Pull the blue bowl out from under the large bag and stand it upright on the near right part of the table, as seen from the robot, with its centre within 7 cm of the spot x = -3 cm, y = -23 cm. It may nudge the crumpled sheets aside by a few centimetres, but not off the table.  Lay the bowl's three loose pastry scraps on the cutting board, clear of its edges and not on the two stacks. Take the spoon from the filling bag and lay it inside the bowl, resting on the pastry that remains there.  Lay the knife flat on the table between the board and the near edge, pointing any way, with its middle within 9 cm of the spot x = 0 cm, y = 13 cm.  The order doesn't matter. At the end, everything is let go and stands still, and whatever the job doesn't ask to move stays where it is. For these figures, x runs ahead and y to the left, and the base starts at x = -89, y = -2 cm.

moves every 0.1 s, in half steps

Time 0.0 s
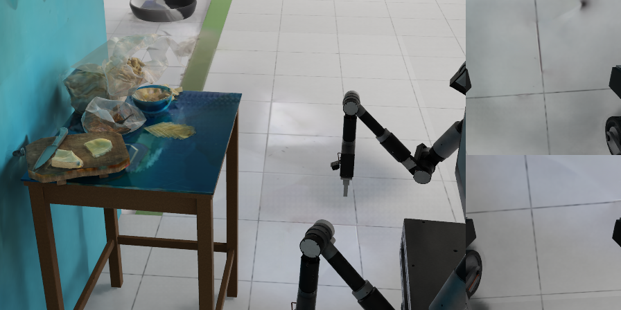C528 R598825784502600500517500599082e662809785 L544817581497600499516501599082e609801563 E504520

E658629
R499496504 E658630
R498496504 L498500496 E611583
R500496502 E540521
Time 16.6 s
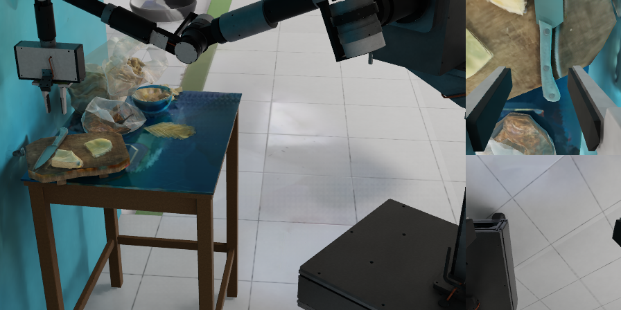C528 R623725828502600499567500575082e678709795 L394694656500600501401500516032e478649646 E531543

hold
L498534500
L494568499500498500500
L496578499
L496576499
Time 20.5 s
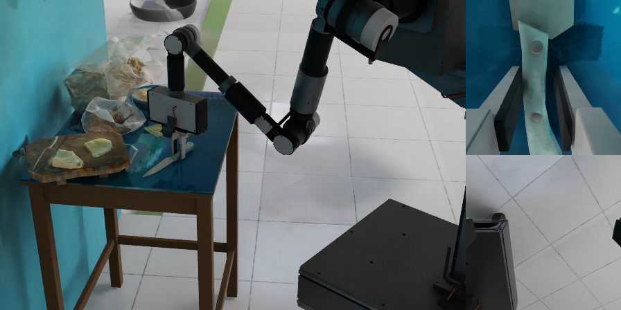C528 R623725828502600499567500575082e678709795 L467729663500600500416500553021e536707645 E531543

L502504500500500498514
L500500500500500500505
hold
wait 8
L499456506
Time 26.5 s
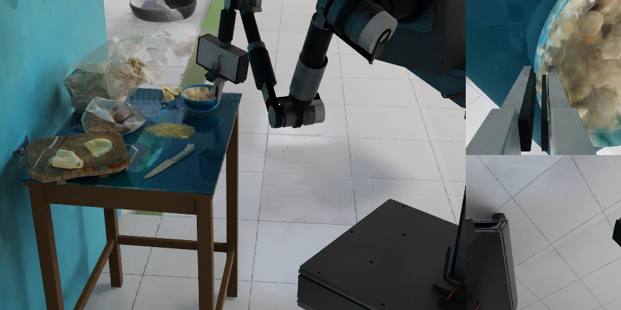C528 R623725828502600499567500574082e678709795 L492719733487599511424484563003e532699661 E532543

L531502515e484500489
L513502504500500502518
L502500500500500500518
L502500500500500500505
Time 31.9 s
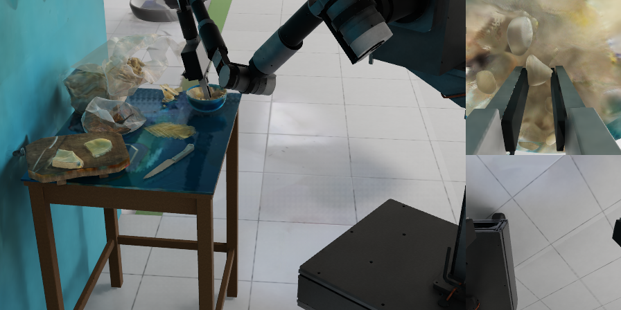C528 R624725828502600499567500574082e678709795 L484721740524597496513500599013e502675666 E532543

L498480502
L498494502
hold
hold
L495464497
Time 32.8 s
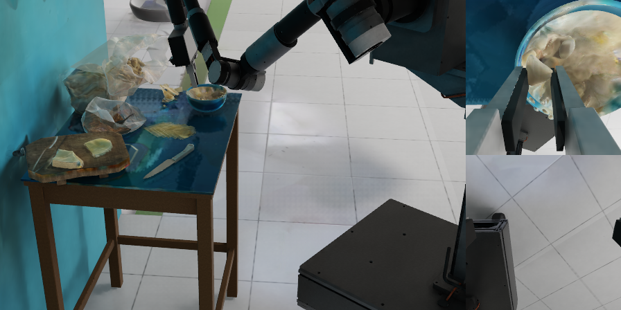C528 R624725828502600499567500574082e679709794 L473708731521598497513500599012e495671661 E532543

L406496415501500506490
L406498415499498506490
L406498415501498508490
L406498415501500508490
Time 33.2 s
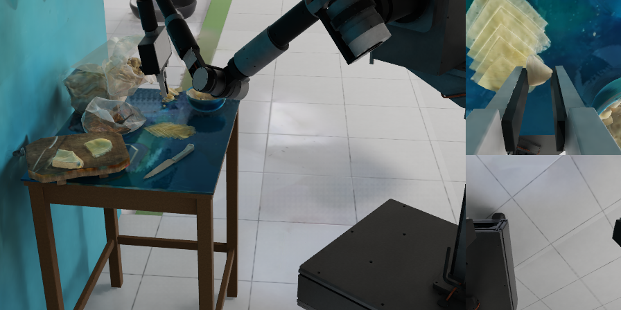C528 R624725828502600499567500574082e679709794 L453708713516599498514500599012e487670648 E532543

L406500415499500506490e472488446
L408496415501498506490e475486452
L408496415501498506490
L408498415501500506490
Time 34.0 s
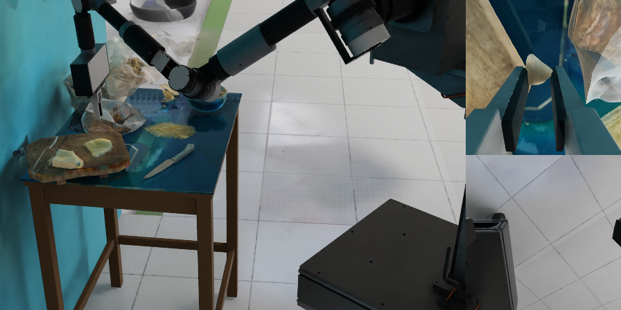C528 R624725828502600499567500574082e679709795 L413708677506600500514499599012e475660626 E532543

L407496413501498506490
L409494413501500506490
L410496415499498506490
L427512434
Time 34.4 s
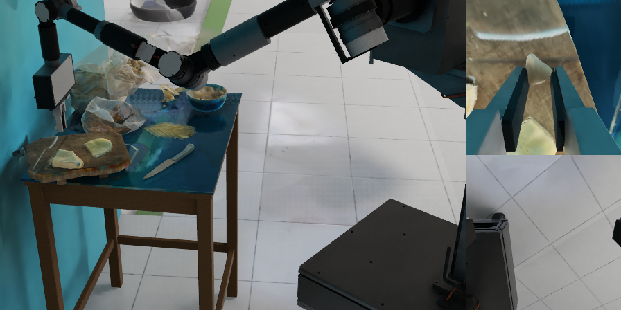C528 R624725828502600499567500574082e679709795 L393709659502600500513500599012e471650621 E532543

L445528451501500504490
L471532475
L495532493
L502518500500500500514
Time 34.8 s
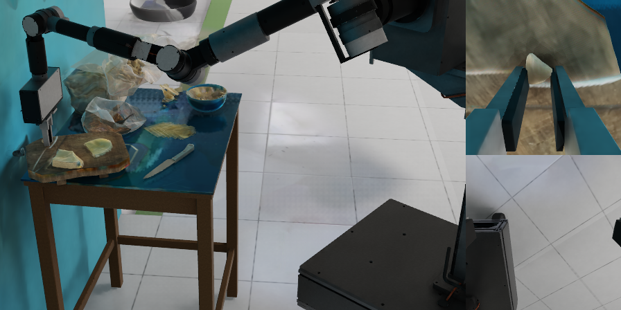C528 R624725828502600499567500574082e679709795 L388715654500600501513500599017e470648620 E532543

L502502502500500500510
hold
hold
hold
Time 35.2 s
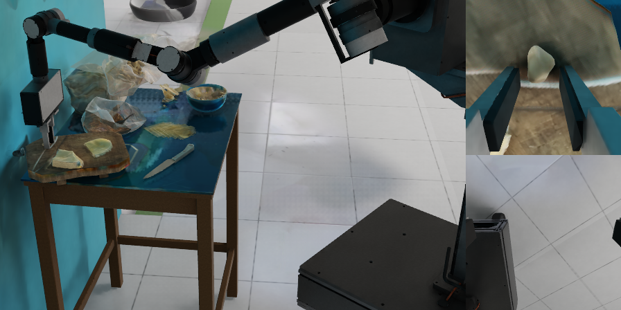C528 R624725828502600499567500574082e679709795 L388716654500600500513500599023e470648620 E532543

hold
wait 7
L515468516500500500489
L532436529500502500489
L557460557500504500500
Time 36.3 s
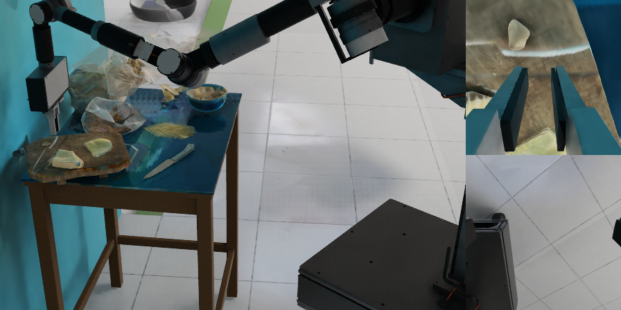C528 R624725828502600499567500574082e678709795 L393707658500600500514500599013e471651620 E532543

L583492581498504500500
L592506587496506501500
L592504587498506500500
L593502589498506500500
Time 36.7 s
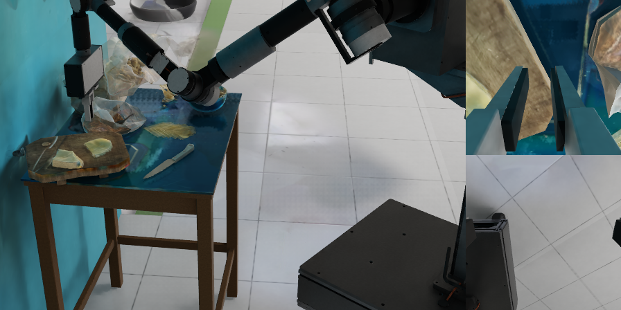C528 R624725828502600499567500574082e678709795 L413707676500600498517502599013e476662624 E532543

L592504587498506500500
L592502587498506500500
L593502589498506500500e535538561
L595502591500508500500e538536568
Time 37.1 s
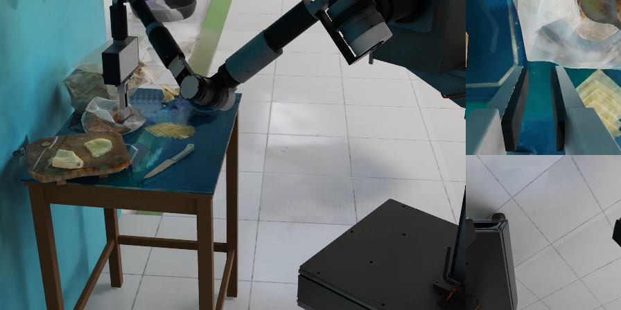C528 R624725828502600499567500574082e678709795 L432707695499600496520504598012e482670635 E532543

L595502591500506500500
L593502589498506500500
L595500589498506500500
L595500589498506500500
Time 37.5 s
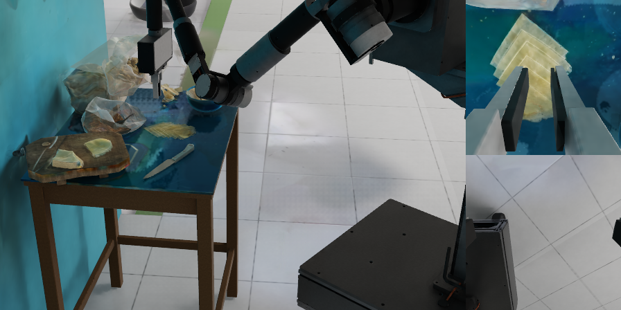C528 R624725828502600499567500574082e678709795 L453708713499600494524506597012e490674649 E532543

L593500589498506500500
L593500589498506500500
L595500591498506500500
L582512577498506500500
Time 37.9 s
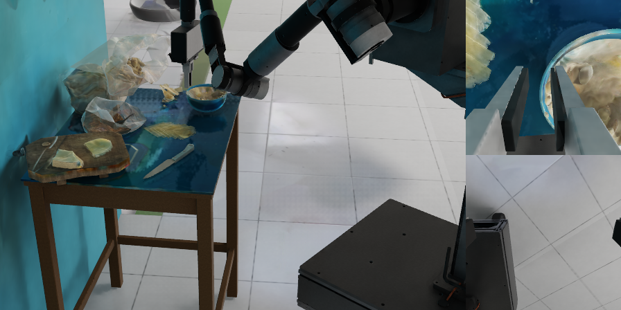C528 R624725828502600499567500574082e678709795 L472708732498600493528507596012e499675663 E532543

L572524567
L538538534
L512550508
L502532500
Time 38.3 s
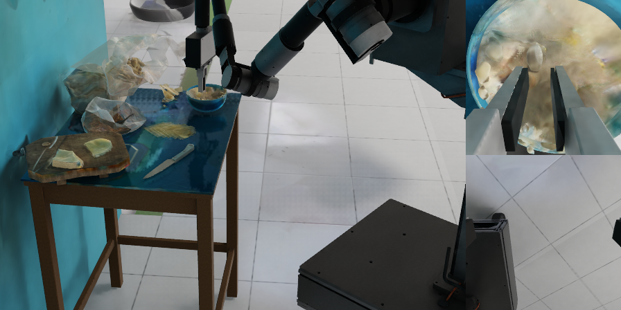C528 R624725828502600499567500574082e679709795 L479716739498600493529508595012e504677667 E532543

L502508500
hold
hold
hold
L497510496508492497509
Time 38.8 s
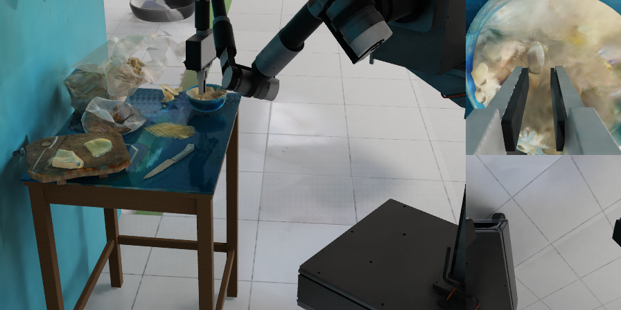C528 R624725828502600499567500574082e679709794 L480717739498600494528507596016e504678666 E532543

L495522493517482495509
L495524493511488496496
L499522494502498498494
L500518498
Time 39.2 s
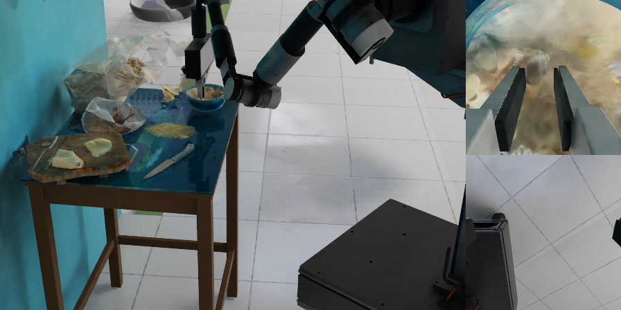C528 R624725828502600499567500574082e679709795 L479721739501600500522500598016e505682662 E532543

L500518500
L500510500
L502504498
L502502498500500500484
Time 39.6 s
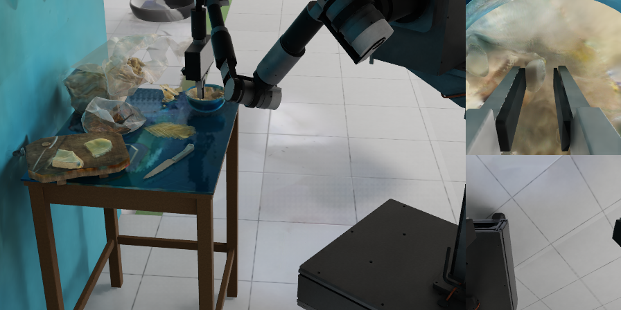C528 R624725828502600499567500574082e679709794 L479722739501600501521499598013e505683662 E532543

L500502498500500500484
L500502498500500500491
L500502500500500500491
L500502500498500500491
hold
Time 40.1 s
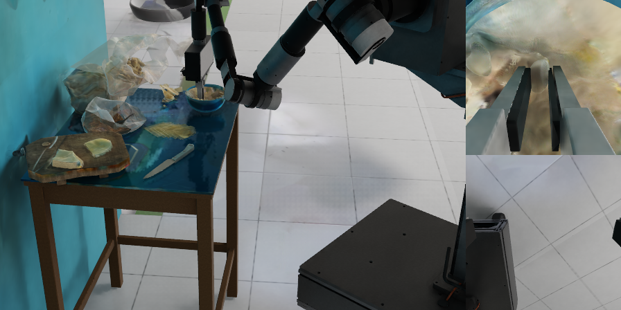C528 R624725828502600499567500574082e679709794 L478722739500600500521500598010e505683662 E532543

hold
L502496498
L502490498
L500480500
L498470500
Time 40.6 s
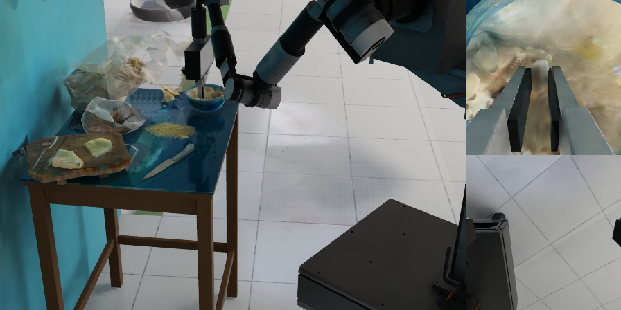C528 R624725828502600499567500574082e679709795 L479721738500600499522501598009e505682662 E532543

L500480502
L500494502
hold
hold
L495466495
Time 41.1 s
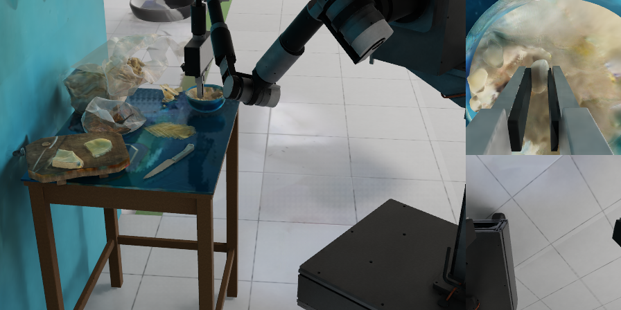C528 R624725828502600499567500574082e679709794 L478718738501600499522501598009e504681662 E532543

L490432490
L455446461
L423472430
L409488415
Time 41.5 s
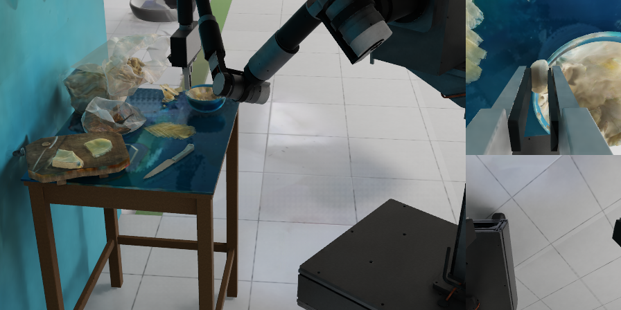C528 R625725828502600499567500574082e679709794 L468709728501600499522501598009e498678658 E532543

L409496413
L407498411
L408498409
L409498411e471492440
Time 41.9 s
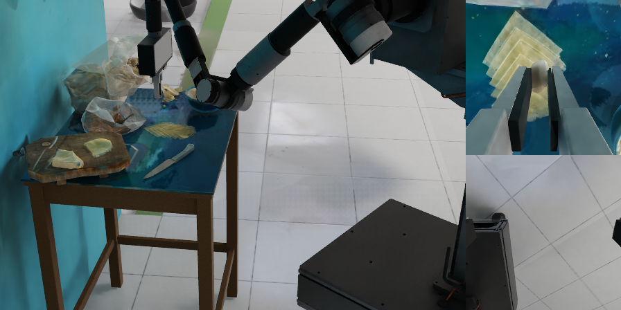C528 R625725828502600499567500574082e679709794 L448708709500600500522500597009e489676644 E532543

L406498409e474488444
L411498412
L409496411502498500492
L408496409
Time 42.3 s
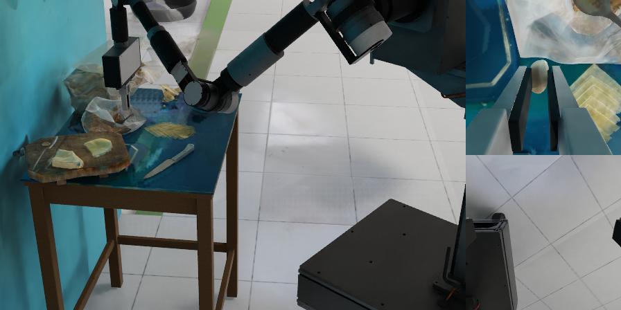C528 R625725828502600499567500574082e679709794 L429708690501600500522499597008e483672632 E532543

L409496411
L411496410
L411496410
L411496410
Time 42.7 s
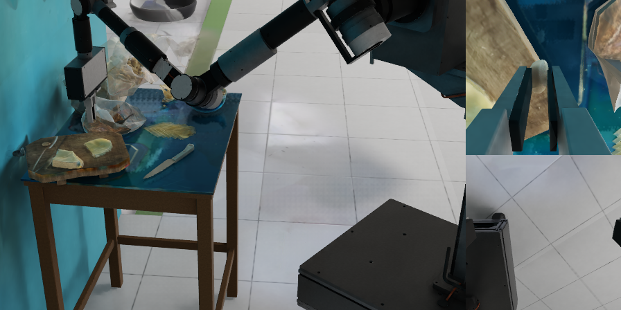C528 R625725828502600499567500574082e679709794 L409708671501600501522499597008e476664623 E532543

L408494409
L426510430
L446528447
L475536472
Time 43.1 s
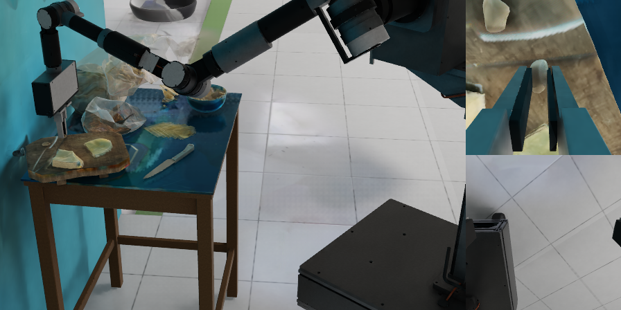C528 R624725828502600499567500574082e679709795 L395712657501600501521499598008e473656619 E532543

L496534491
L500518500500500500514
L500504500500500500514
hold
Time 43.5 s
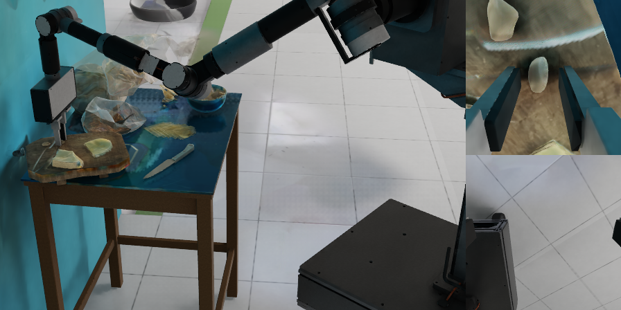C528 R624725828502600499567500574082e679709795 L395715657500600501521499598022e473656618 E532543

hold
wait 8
L516468511500498502500
L530436523502496502500
L559460548504490501500
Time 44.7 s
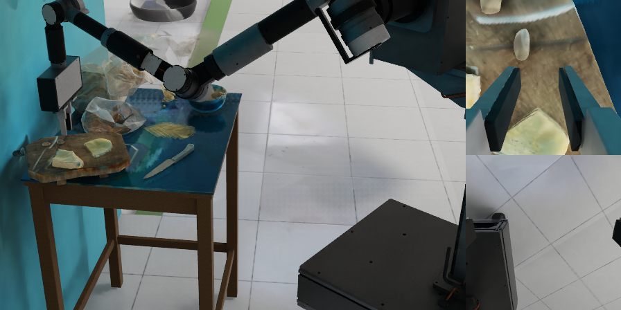C528 R624725828502600499567500574082e678709795 L400708660500600502518498598022e474659618 E532543

L587490568504484501500
L598506574506484499500
L598504574506484499500
L596504574506484501500
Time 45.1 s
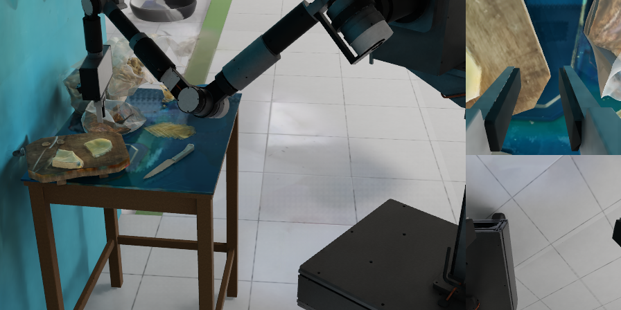C528 R624725828502600499567500574082e678709795 L420707675499600505505495600022e482672622 E532543

L596502574506484501500
L598504574504484499500
L599502576506484501500e555552561
L599502576506484501500e560550563
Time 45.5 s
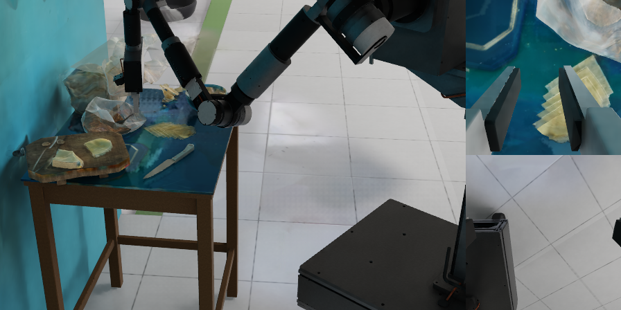C528 R624725828502600499567500574082e678709795 L441707691497600509491491599022e493684632 E532543

L601502578506484499500
L599500576506484499500
L598500574506484501500
L599500576506484501500
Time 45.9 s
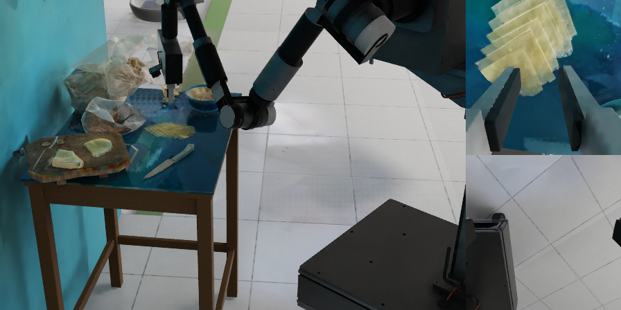C528 R624725828502600499567500574082e678709795 L462707707496599512477487596022e505691645 E532543

L601500578506486499500
L601500576504486499500
L600500574504484501500e575518560
L582516561504488499500e565520537
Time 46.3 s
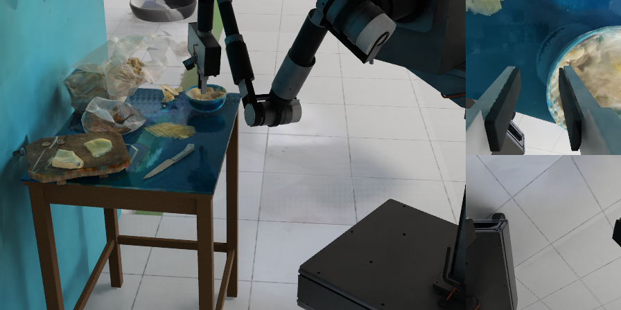C528 R624725828502600499567500574082e678709795 L482708722493599515466484593022e519696656 E532543

L565534547504490499500
L532522523
L511506504
hold
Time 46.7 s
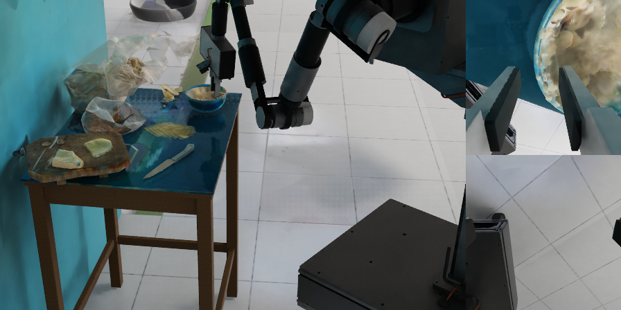C528 R624725828502600499567500574082e678709795 L489712727493599516462483591022e525698658 E532543

hold
L498518498502500498500
L494536499
L496538501
L498536502
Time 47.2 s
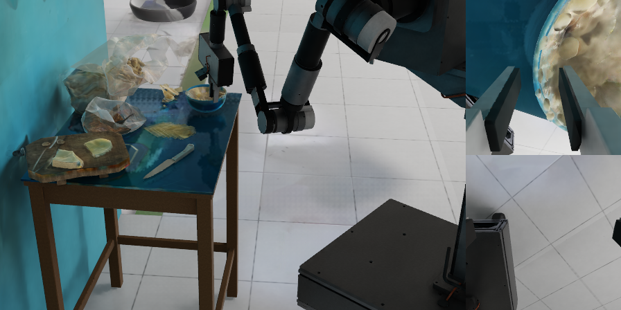C528 R624725828502600499567500574082e679709795 L488718728494598517462482591022e525700655 E532543

L500520500e489502484
L500504498e486498490
L498500498498500500478
L500500500500500500478
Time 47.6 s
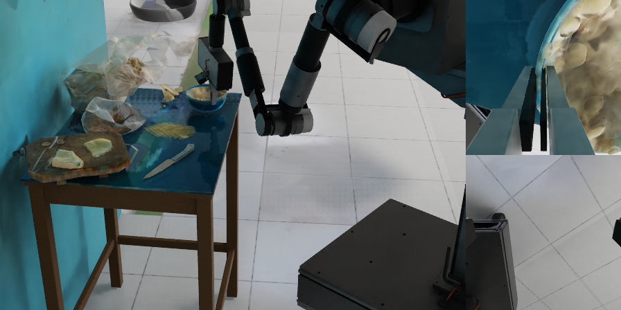C528 R624725828502600499567500574082e679709795 L488720727494598516462483591002e525701653 E532543

hold
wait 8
L509496505504482499498
L518494509508462497498
L527494517517440491498
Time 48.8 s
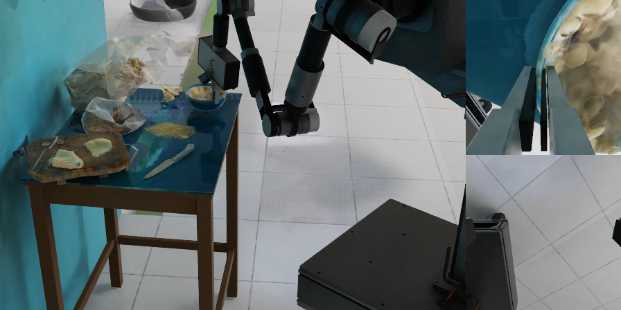C528 R624725828502600499567500574082e679709795 L490719729492598519443480580003e530702655 E532543

L532494523526420487498e574524507
L528494519527434483498e556520494
L517494513525452483498
L512492510524454484498
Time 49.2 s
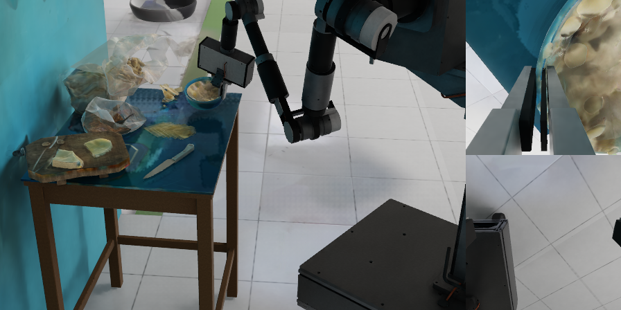C528 R624725828502600499567500574082e679709795 L494717733490594534411477539003e544706655 E532543

L514492512523456482498e532514484
L510488508538452471498e539520467
L500482500550446463498
L494492487555474464498
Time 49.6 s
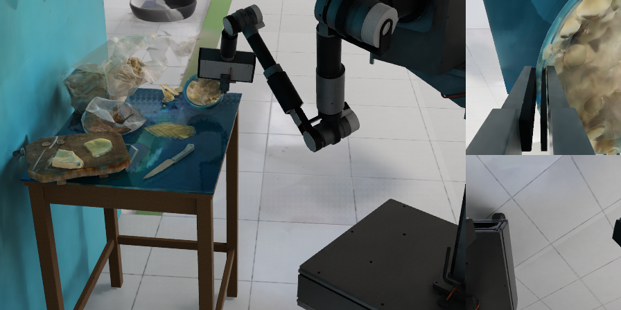C528 R624725828501600499567500574082e679709794 L495714734495580560400493502003e557708652 E532543

L499500484532496486498e613452516
R502496498 L503500483510492498498e570450494
L503494483533500494498
R500506500 L503496481530498495498
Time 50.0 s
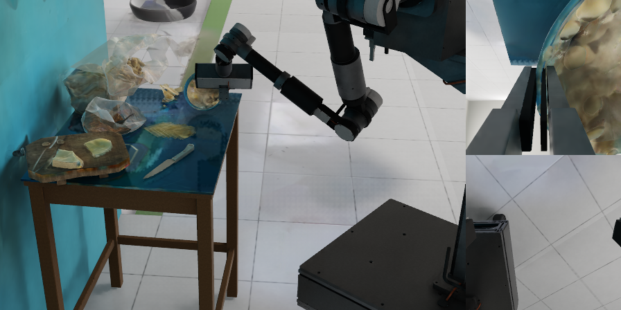C528 R624722829501600499568500574082e682702791 L495714732498565576400499498003e574701649 E532543

R502512500 L494504468530494495498
R500516498 L499498474549500491498
R498520500 L494510465547498490498
R500516500 L494508469543498490498e499520405
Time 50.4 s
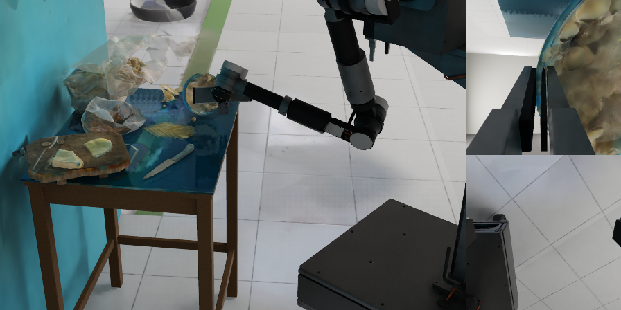C528 R624723829501600499568500573082e684699790 L495713727500535594400506498003e580700636 E532543

R500512500 L496504476533500492498e489518404
R500508502 L498508480524502496498
R500504500 L498504490514500498498
L497504496e497502480
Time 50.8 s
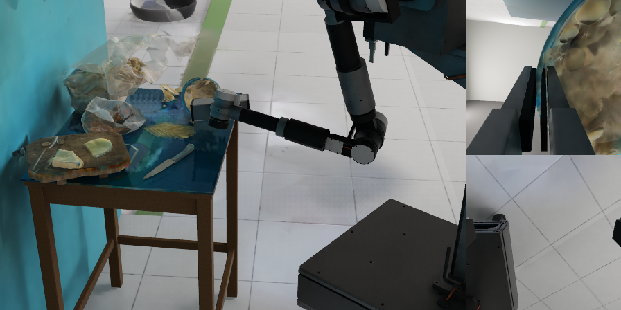C528 R624724829501600499568500574082e684700789 L494714724501520598400510499003e579703625 E532543

L500498500e495502483
L502500498
L501498506484500503498
L502498514469500508498
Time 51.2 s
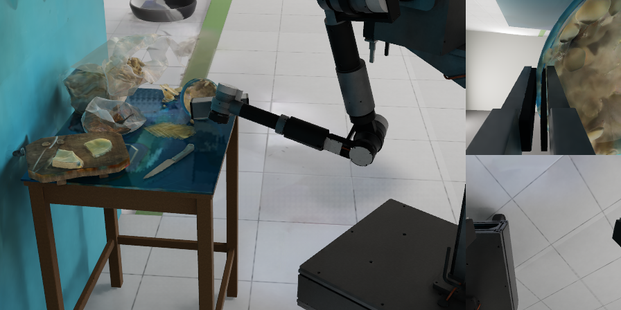C528 R624724828501600499568500574082e684700789 L494715724500529596400508498003e578702626 E532543

L505492526451500511498e459506497
L506492533439500513498e506464657
L511492541434504516498
L510478557435496509498
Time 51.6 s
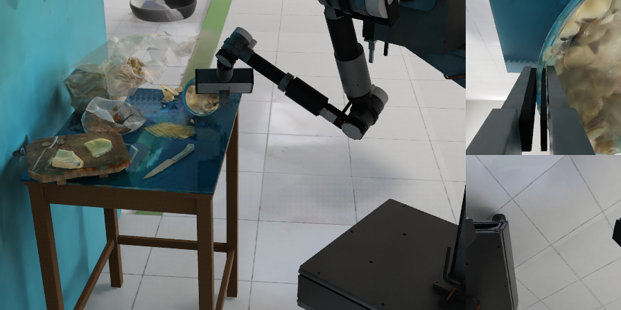C528 R624724828501600499567500574082e684700790 L495715730495571570400498496003e574697649 E532543

L507492550428504517498e406486557
L507500550427504515498e393476561
L503504542436502515498
L502510532442502514498
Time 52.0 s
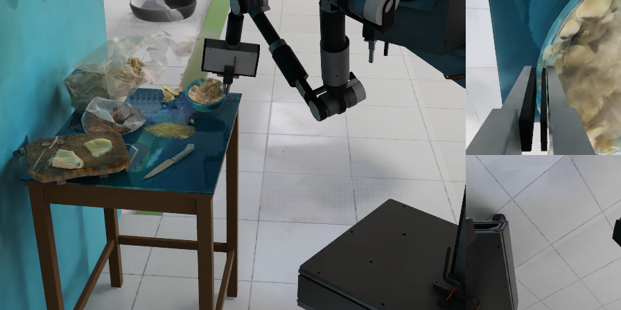C528 R624724828501600499567500574082e684700790 L497717737488596524401487501003e556692662 E532543

L501512526455502510498e427462547
L500512524465502508498e432468532
L495510509479500506498
L497504505492500501498
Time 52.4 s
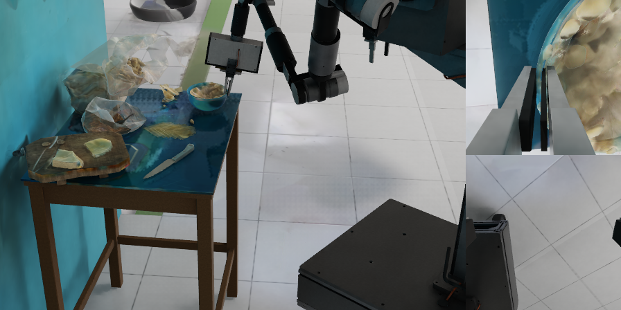C528 R624724828501600499568500574082e684700789 L497719742484599502402484506003e546686670 E532543

L498504502
Le489500494
L500500500500500502520e490502492
L498500498500500502520
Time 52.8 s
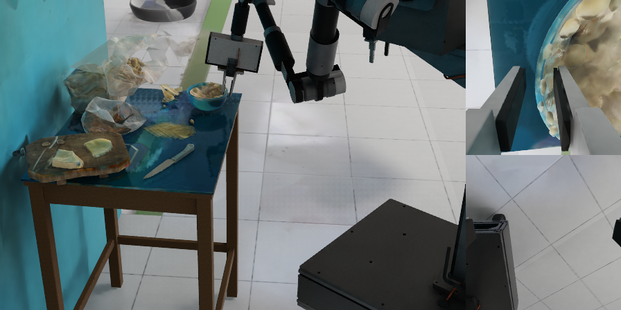C528 R624724828501600499568500574082e684700789 L497719742483599501402483506019e545686670 E532543

L498500500500500500506
hold
hold
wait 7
L499478494500510500518
